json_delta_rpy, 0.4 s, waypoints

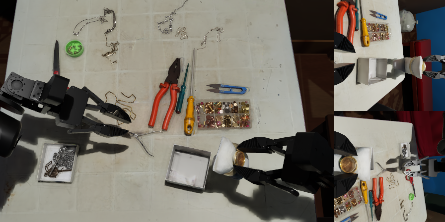R 266 -89 192, 18 76 -62, 97 -25 -1, 32. L 349 163 127, -18 -85 -50, -98 21 0, 18. Camera 155 12 877, 29 7 -95, 2 -100 -6

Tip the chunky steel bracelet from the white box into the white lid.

{"right": {"position": {"x": 6.2, "y": 85.3, "z": -0.8}, "rotation": {"roll": -14.7, "pitch": 2.7, "yaw": 0.4}, "grip": 0.00}, "left": {"position": {"x": 10.9, "y": 27.3, "z": 4.8}, "rotation": {"roll": 0.2, "pitch": -0.2, "yaw": 0.4}, "grip": 0.22}}
